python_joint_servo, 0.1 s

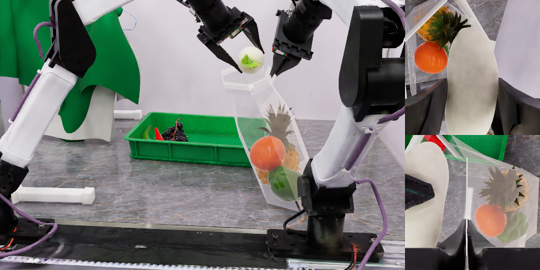R joints 11 56 72 -60 -10 19, 231 -217 281, 67 31 -67, 9 -94 -34, 1. L joints -59 125 148 -72 -6 -79, 261 -159 300, 42 -50 -75, 23 -74 63, 54. Camera -733 -149 489, 93 8 -35, 9 -100 0
right.servo_j([0.186, 0.976, 1.263, -1.044, -0.170, 0.325])
right.gripper.move(0.001)
left.servo_j([-1.028, 2.189, 2.579, -1.252, -0.110, -1.379])
left.gripper.move(0.054)

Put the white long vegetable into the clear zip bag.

right.gripper.move(0.000)
left.servo_j([-1.019, 2.043, 2.210, -0.997, -0.099, -1.367])
left.gripper.move(0.014)
